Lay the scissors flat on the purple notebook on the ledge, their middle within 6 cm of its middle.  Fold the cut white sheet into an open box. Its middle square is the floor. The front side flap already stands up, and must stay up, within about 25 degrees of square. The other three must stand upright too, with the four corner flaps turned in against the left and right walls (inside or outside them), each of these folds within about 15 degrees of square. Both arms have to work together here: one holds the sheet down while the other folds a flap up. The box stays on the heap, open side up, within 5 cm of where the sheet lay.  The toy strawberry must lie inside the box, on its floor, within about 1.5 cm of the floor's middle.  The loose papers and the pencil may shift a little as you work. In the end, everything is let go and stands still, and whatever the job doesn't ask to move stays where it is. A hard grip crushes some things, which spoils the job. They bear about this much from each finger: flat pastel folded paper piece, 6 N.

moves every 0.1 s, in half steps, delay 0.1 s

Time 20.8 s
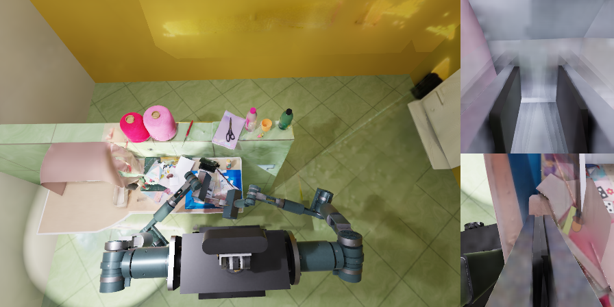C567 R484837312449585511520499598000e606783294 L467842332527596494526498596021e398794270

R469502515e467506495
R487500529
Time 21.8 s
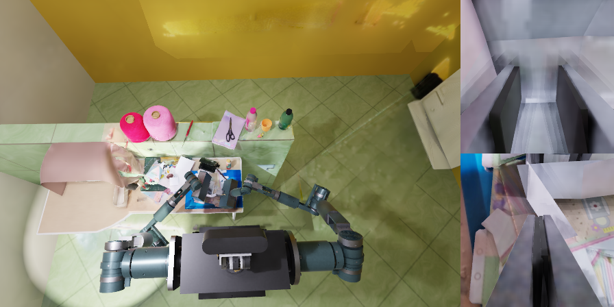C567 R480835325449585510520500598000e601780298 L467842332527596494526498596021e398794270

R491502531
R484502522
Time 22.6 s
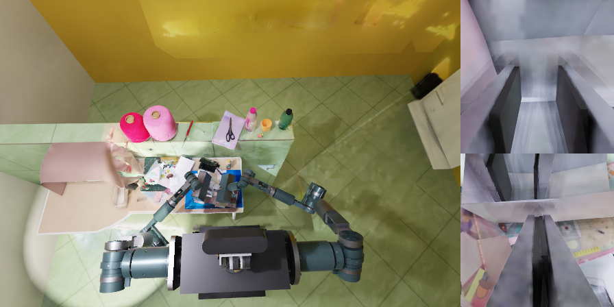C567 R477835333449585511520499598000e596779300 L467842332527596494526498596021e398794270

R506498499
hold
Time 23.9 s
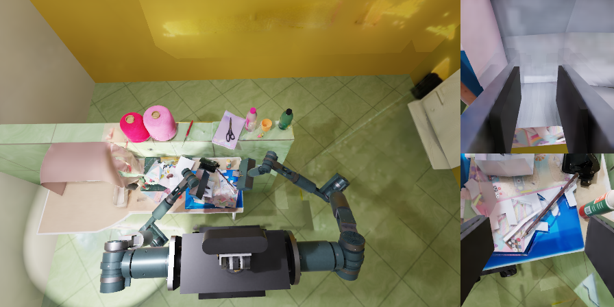C567 R507799344456589513514493599058e615766312 L464832332527596493527499596021e397793273

R582422579501488494500 L483448508
R582420579502490496500 L487456507
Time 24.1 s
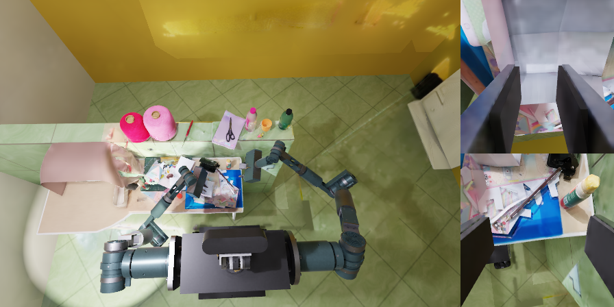C567 R513793350457589512509492599058e618761315 L463827333527596493527499596021e397792275

R578424577504490496500 L494476505
R576430575501490494500 L500494504
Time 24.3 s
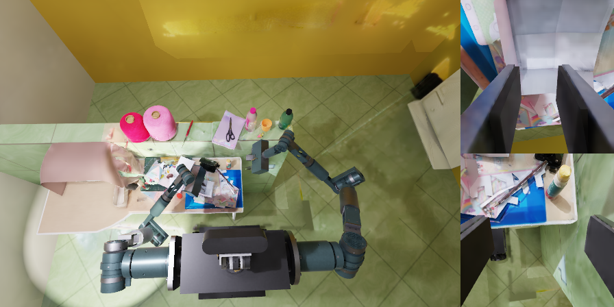C567 R521785358458590510505491600058e622755318 L461823333527596493527499596021e397791277

R566448578502492496500
R558464583502496498500e499474514
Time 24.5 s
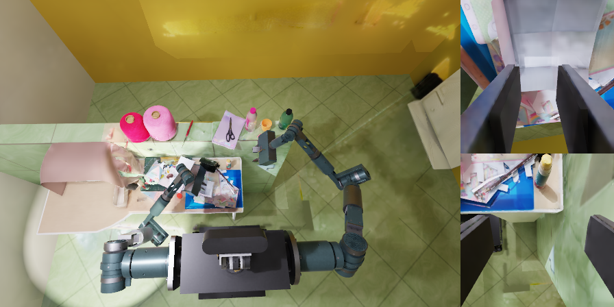C567 R531776368460591509500490600058e625748322 L461821334527596494527498596021e397791277

R550482584e491482513
R542496586
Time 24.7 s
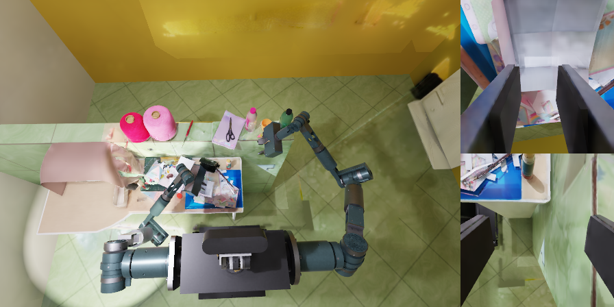C567 R537774375461592508498490600058e625746323 L461821334527596494527498596021e397791277

R535500571
R528500558
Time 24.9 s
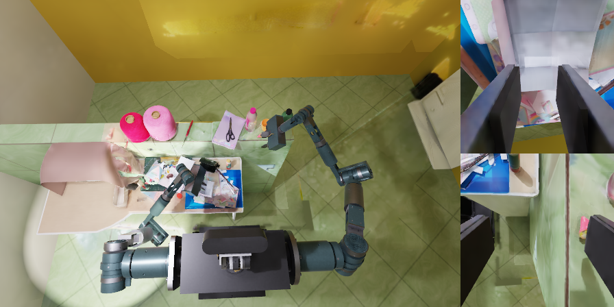C567 R542773386461592508498490600058e624743324 L461821334527596494527498596021e397791277

R515500531
R503498508
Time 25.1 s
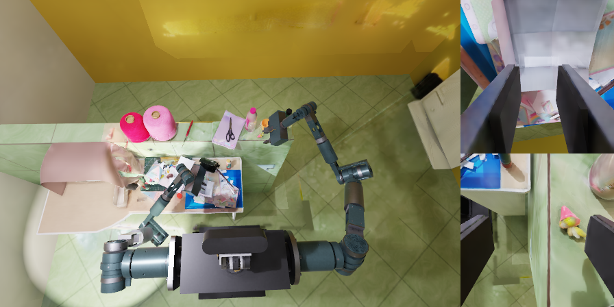C567 R545773391461592508499490600058e623741325 L461821334527596494527498596021e397791277

hold
hold
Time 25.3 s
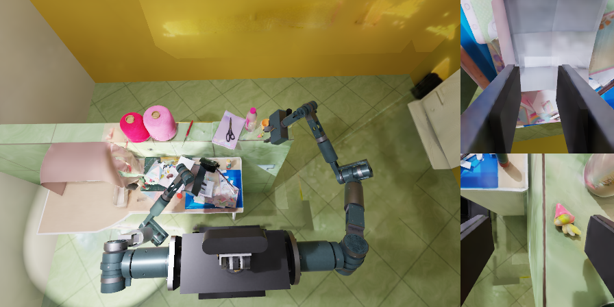C567 R545773392461592509499490600058e623741326 L461821334527596494527498596021e397791277

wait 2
R497512508504492498474 L486504505500498500524
R496522518507482493474 L473510509500496502524
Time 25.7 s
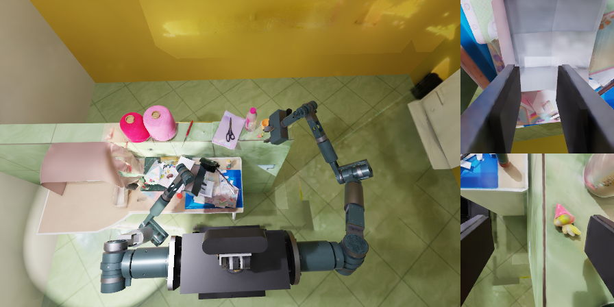C567 R545774392461592509497490599050e623741326 L461821334527596494527498596030e397791277

R492530525511476491491 L461514514498496504506
R491536529513474489500 L455516516498494502500
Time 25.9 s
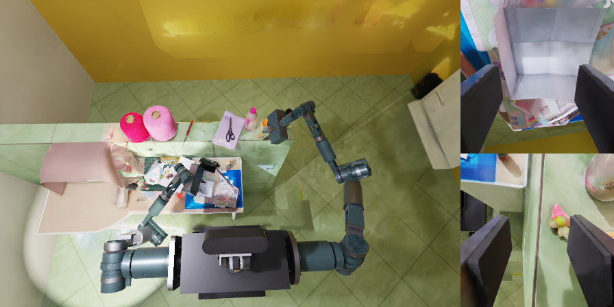C567 R544775393462592508491488599035e622740326 L458822335527596494525499597045e396791277

R490536525509478491500 L453520517500494502500
R490532521507482493500 L455524514500494504500
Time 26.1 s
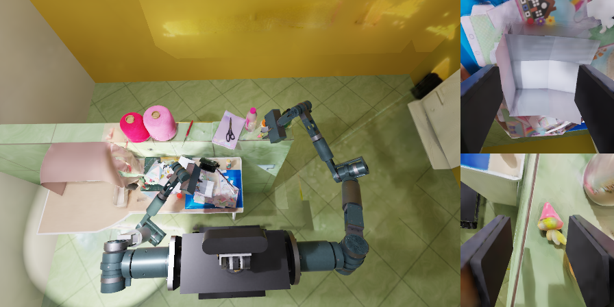C567 R543780397466593510479482596034e619740327 L452825337526596494523500597045e393791276

R493528513504490496500 L465524511
R492526505 L473528509e494504484
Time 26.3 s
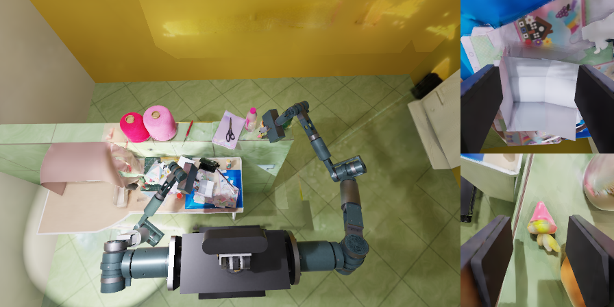C567 R542784399467594510473481594034e617740328 L448827339525597495521500598045e390791275

R494526505 L478526506e499506486
R494526505 L486522503
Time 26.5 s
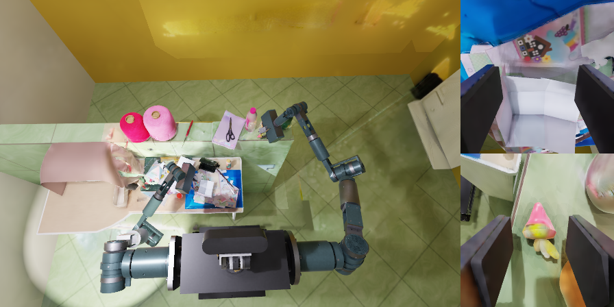C567 R542786400467594510472480594034e616740328 L445830339525597495521500598045e389791274

R494522503 L492512501
R496518500 L496504500
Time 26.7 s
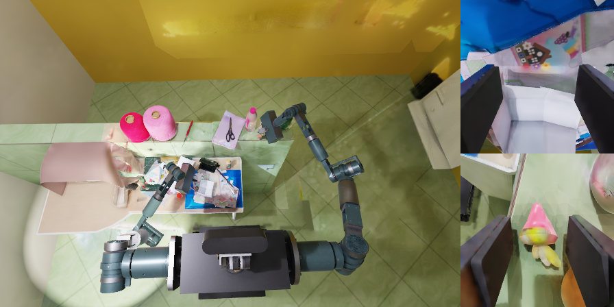C567 R541789401467594510473481594034e615741328 L445832340525597495521500598045e389792273

R498510500
hold
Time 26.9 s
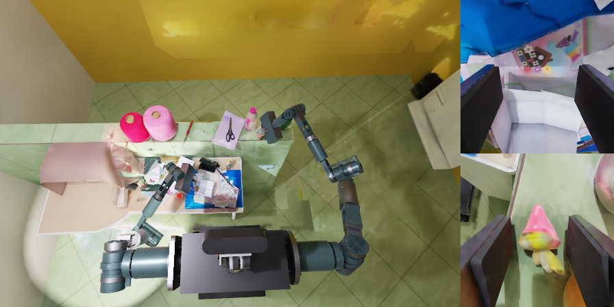C567 R541790401467594510473481594034e615742327 L444832340525597495521500598045e389792273

hold
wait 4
R500502500502500500485
